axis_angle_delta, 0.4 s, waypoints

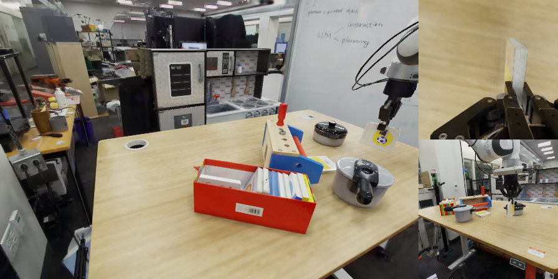R 509 -250 122, -1 0 -100, -9 100 0, 13. Camera 249 639 392, 77 -46 -45, -51 -86 2

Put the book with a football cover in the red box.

position: -0.3 0.3 3.4; rotation: -0.52 -0.51 -0.68 0.8; gripper: 0.0
